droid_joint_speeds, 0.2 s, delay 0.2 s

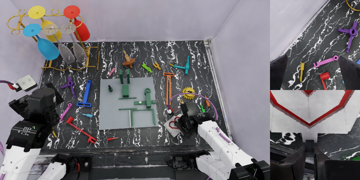R joints 11 73 32 -49 -1 -25, 136 -293 22, -1 0 -100, 60 -80 0, 14. L joints -12 57 58 -43 -50 -22, 261 376 260, 62 66 -43, 65 -74 -19, 91. Camera 73 -3 839, 37 -2 -93, -2 -100 1

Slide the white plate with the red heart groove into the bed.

[0.52, -0.17, 0.25, -0.41, 0.04, 0.85, 1.00, 0.13, 0.06, 0.43, -0.55, 0.54, -0.20, 0.00]
